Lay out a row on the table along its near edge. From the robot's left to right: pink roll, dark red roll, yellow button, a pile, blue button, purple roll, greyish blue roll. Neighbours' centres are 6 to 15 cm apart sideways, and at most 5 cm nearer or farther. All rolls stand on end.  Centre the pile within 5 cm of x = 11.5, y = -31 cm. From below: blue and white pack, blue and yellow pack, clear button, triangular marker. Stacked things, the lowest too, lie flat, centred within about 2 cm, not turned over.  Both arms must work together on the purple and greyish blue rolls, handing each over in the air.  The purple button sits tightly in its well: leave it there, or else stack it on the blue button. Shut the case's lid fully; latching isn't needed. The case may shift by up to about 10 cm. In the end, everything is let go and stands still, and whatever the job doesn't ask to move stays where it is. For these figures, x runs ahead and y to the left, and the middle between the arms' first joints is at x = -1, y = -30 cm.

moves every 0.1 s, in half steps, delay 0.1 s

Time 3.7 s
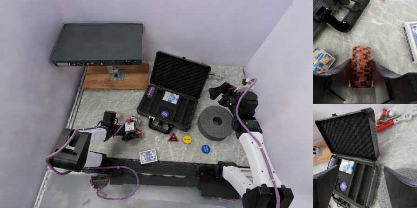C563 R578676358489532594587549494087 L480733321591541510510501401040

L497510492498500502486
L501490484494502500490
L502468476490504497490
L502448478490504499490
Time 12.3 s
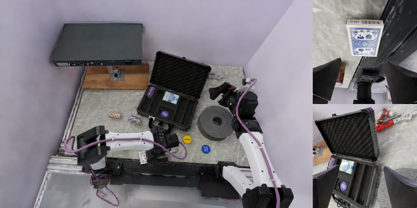C563 R578676358489532594587549494087 L494726290497600500521501402084

L502496502
L502496502
L502496502
L502496502
L502496502
L502496502
L502496502
L502496502
L502496502
L512522499502504494500
L520548498503504490500
L516564499501504492500
L502576496
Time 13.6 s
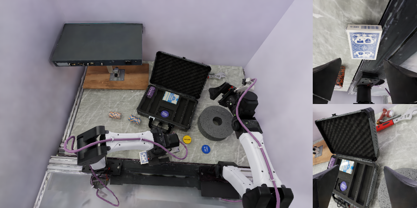C563 R578676358489532594587549494087 L497728290502600501521501402084

L494572496500502504500
L488568495498502506500
L486554495499502508500
L481542493499502508500
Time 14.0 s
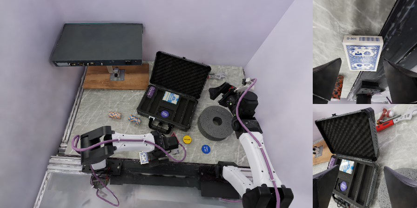C563 R578676358489532594587549494087 L497735290502600501521501402084

L482532495499502508466
L482528495499502508466
L482526495499502508475
L482526495499502508487
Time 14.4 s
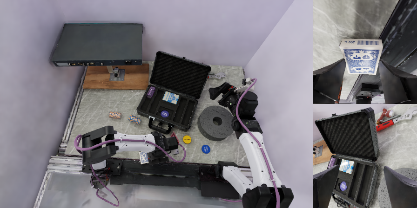C563 R578676358489532594587549494087 L497736290502600501521500402064

L482526495499502508487
L482526495499502508487
L473506494499502512490
L463488493497502516490
L465468493497506516490
L469448494499508514490
L482440501499526508490
L507436514502544498490
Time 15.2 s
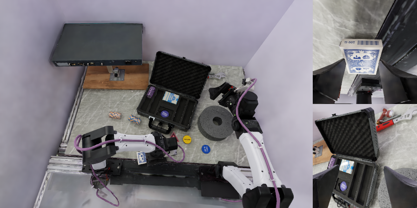C563 R578676358489532594587549494087 L493734289495600499518500402064

L520446521502568494490
L522456524502584494490
L522466524502594496490
L520474525502598498490
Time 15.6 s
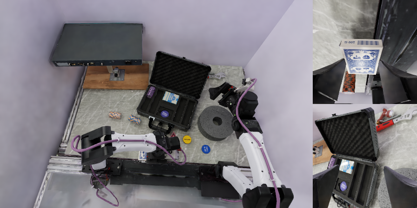C563 R578676358489532594587549494087 L497730291498600500486500401064

L522478526502600498490
L522480526502600498490
L524484526502600500490
L526486524502602500490
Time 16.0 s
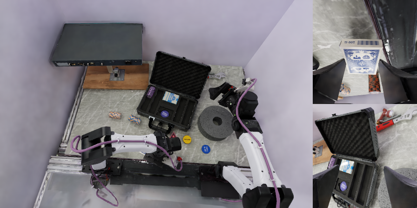C563 R578676358489532594587549494087 L499729294499600500445500417064

L528488524502600500490
L528492522502598500490
L526498522502586498490
L526504520504576498490
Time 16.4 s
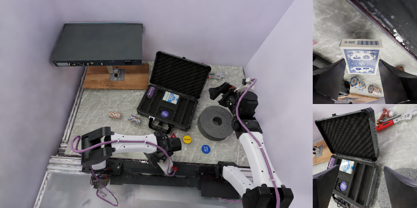C563 R578676358489532594587549494087 L502729296500600500414500449064

L515520515502554500490
L501536510500534504490
L492532507500518506490
L490522505500510504490
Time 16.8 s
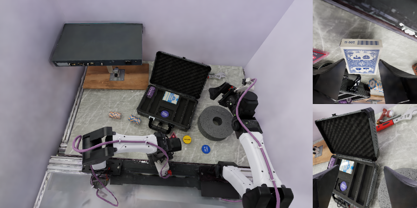C563 R578676358489532594587549494087 L503733297500600500405500468064

L496504506
L498500506
L496498506
L494498506
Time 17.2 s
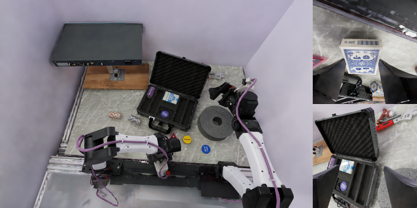C563 R578676358489532594587549494087 L504734297500600500405500470064

L492498505
L492498505
L494496502
L496494502
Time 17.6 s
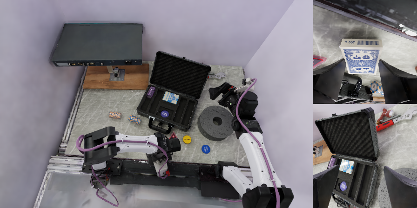C563 R578676358489532594587549494087 L503734298500600500405500470064

L498494502
L498494502
L498494502
L500494500
L502494500
L502496500
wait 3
L504508498
L508520497502500496490
L506526498
L502532496500500500490
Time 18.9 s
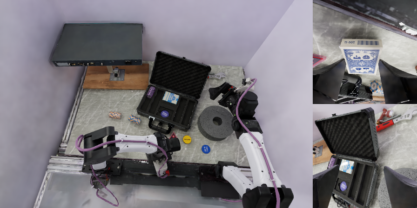C563 R578676358489532594587549494087 L503735298500600501405500470064

L502530496
L504528496
L502528496
L500528494
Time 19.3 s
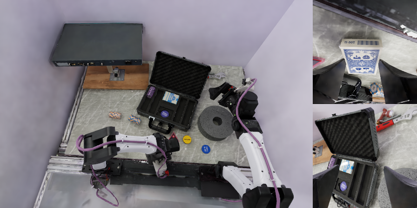C563 R578676358489532594587549494087 L503736298501600501405501470064

L500524494498500504520
L500524494498500504520
L500524496498500504517
L500524494
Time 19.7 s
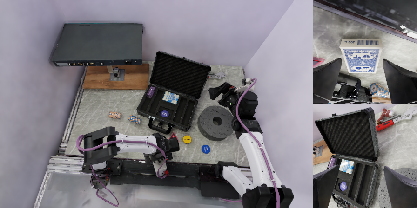C563 R578676358489532594587549494087 L503736298501600501405501470083

L483492491494494506500
L465454489489486509500
L448426500480464502500
L439406511471444490500
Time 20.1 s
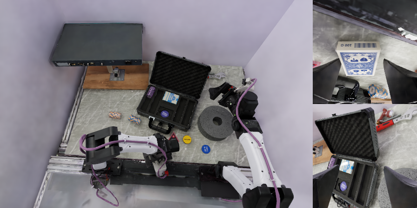C563 R578676358489532594587549494087 L499736297496600499406496467083

L434404527468430480500
L430416531468426476500
L424436524466428477500
L419452518466430477500
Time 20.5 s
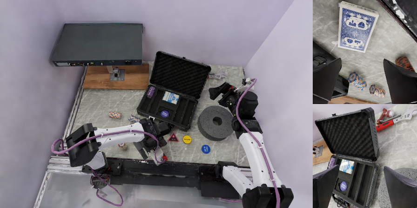C563 R578676358489532594587549494087 L490723306512599490424502435083

L417460514468430474500
L421460516470430470500
L427460518475432466500
L429460519477432464500
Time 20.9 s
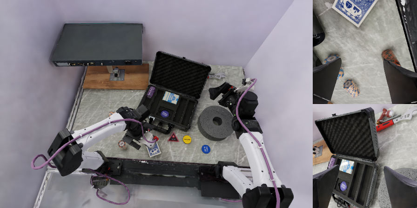C563 R578676358489532594587549494087 L476718314528595488454502411083

L433462521481434461500
L436462523483434459500
R476514502493480492500 L438462527489434457500
R452526504487460487500 L440460529495434456500
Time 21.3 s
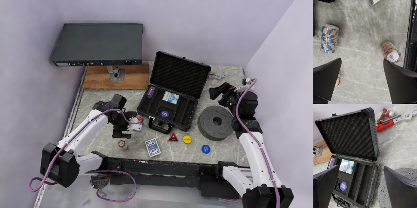C563 R578676358488532594587549494087 L462713321546589498493502400083

R427542510480438477500 L440458533500436454500
R409544515478424474500 L443456536504436454500
R399540518480418469500 L441456541509434455500
R399538516481416467500 L441456545513434457500
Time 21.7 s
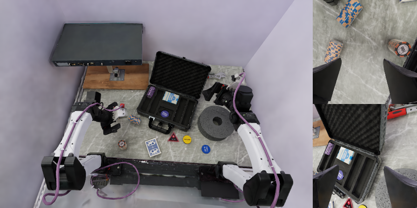C563 R569684361467545583590541513087 L449709329556580520532502405083

R401540514483416465500 L438452553519432458500
R403542513485416463500 L432450561525430460500
R405546511487416461500 L427446568531428462500
R406550509487416461500 L423444570535428465500
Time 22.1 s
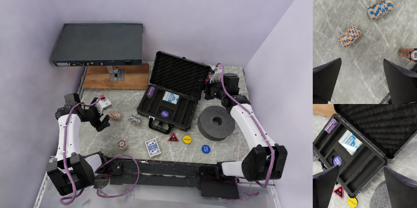C563 R555691367448559562585528544087 L435705336553570547566501425083

R408552509489418459500 L417438573540426469500
R410552509489418459500 L411432575544426475500
R410554509493418458500 L407430573546426478500
R410554509495418458500 L405426571549426482500
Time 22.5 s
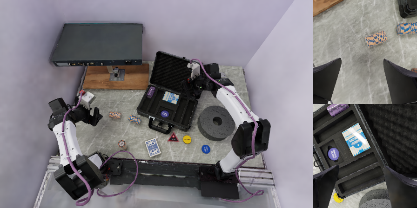C563 R541698373442572538567515572087 L421701344535557574590501456083

R413556513499426460500 L409430565547430488500
R413556519505432463500 L408434557546432495500
R437562511504452472500 L427448544536448497500
R456564501501468482500 L444462530528460500500
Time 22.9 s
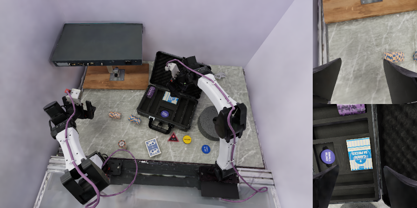C563 R525707378444580522541504591087 L410697350513544589599499486083

R485546491497484488500 L463464521520476502500
R498522494498492494500 L475468516516486505500
R500506496500494496500 L483466513514492505500
R498504494 L487468511515496507500
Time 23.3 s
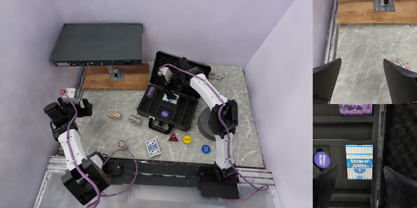C563 R524712378446582518536503593087 L407696352505541591600498496083

R498504494 L491470509513496507500
R498504494 L491472509513498507500
R498502494 L492474507510498505500
R498502494 L494482504506500504500
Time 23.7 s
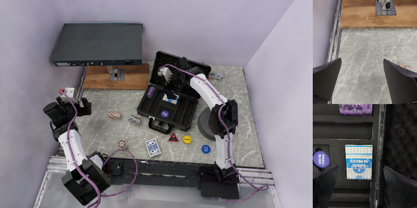C563 R524712378447583518535502594087 L406694353503537593600500497083

R498502494 L498492502
R498500496 L498496500
hold
hold
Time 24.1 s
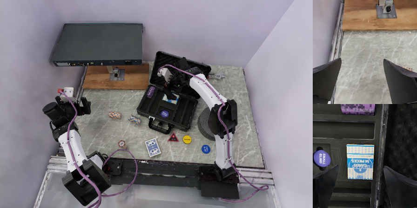C563 R524713377447583517534503594087 L405693353502536593600501497083

hold
hold
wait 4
R502508500502502502495
R504514500506504504495
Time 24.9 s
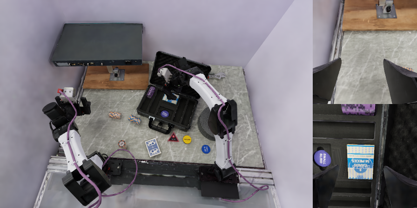C563 R523713378447583517534502594085 L405693353503536593600501497083

R507528491504504504500
R513536483502504502500
R511520489506504504500
R506506498510504505500
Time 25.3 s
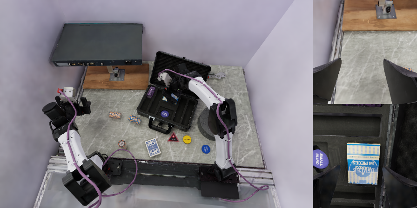C563 R525723374449585513534506594083 L405692353503536593600501497083

R504500504512504505500
R502500506510504505500
R504502504508504503500
R506510500504504504500
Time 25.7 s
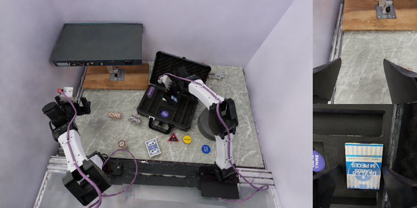C563 R525725375447583517534503594083 L406693353503536593600500497083

R508514493
R509516489498504500500
R509516491
R508516493496504498500
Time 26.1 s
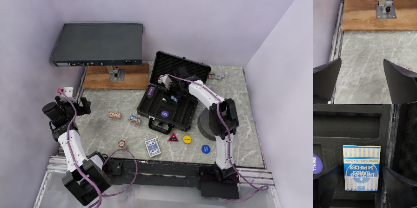C563 R524725376447583518534501594083 L406693353503536593600500497083

R508514493
R506512496
R506512496496504498467
R506512496496504498467
R506512496496504498476
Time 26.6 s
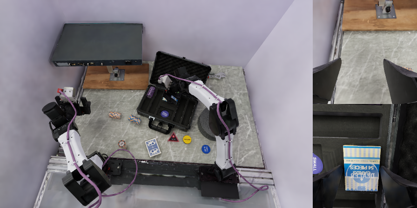C563 R524725376447583519534501594064 L406693353503536593600500497083

R506514494496504500486
R506512494496504500486
R506512494496504500486
R507496487492502499490
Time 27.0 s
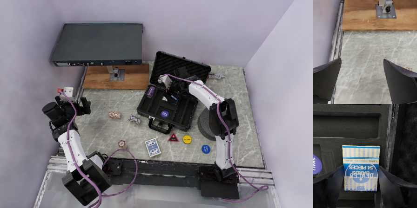C563 R524725376447583519535501594064 L406693353503536593600500497083

R511476481490502497490
R509456483490502497490
R509434485490502497490
R504418494496502500490
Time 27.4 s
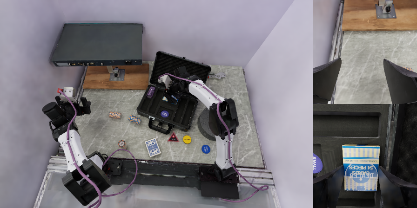C563 R525723376448584517535502594064 L405693353503536593600500497083

R500408500500502502490
R498426502
R497438508506500504490
R497454508508500505490
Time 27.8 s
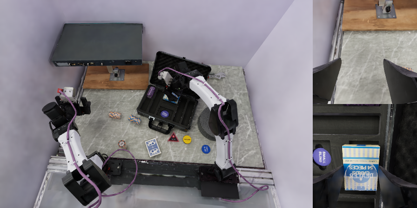C563 R525716375449585515536505593064 L405693353503536593600500497083

R498460506506500504490
R497460510508500505490
R497460510508500505490
R495462512510500505490
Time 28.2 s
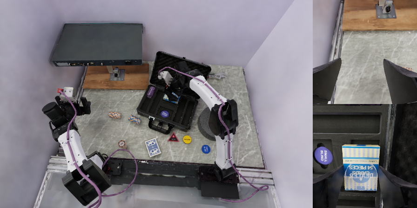C563 R525716374449585514536506593064 L405693353503536593600500497083

R495464510508500505490
R496470506508498505490
R498472504506500504490
R498478502504498504490
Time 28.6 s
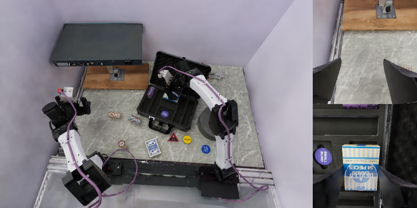C563 R525714375449584516536504593064 L405693353503536593600500497083

R496484500
R498492500
R498500498
R498504496
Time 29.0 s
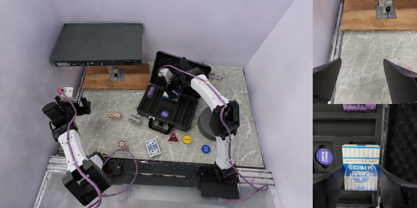C563 R525711376448583518536503593064 L405693353503536593600500497083

R498504496
R498502498
hold
hold
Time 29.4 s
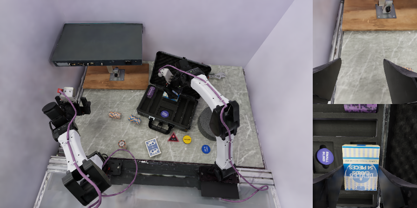C563 R524711375447583517536503593064 L405693353503536593600500497083

hold
hold
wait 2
R500504500
R500504500
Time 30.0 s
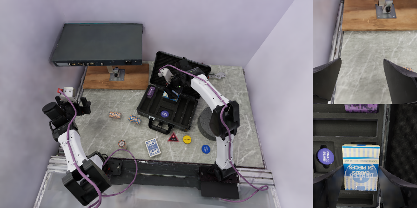C563 R524711375447583517535503594064 L405693353503536593600500497083

R500506500
R491492487502516500490
R482478475504532502490
R471482440506548504490
R457484409506556504490
R449496390506558504490
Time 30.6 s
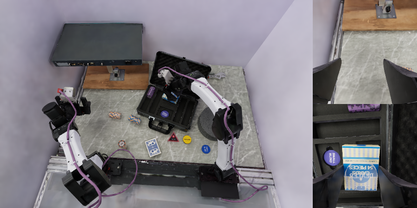C563 R522710366450583523547504588064 L405693353503536593600500497083

R449508390506562502490
R458522395504564502490
R468532396504568500490
R472534398504568500490
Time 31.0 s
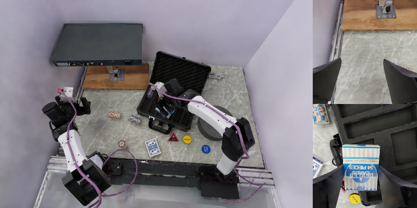C563 R513710344455584532563504577064 L405693353503536593600500497083

R472532398506570500490
R470532398508570501490
R472534398508570501490
R474538400508566501490
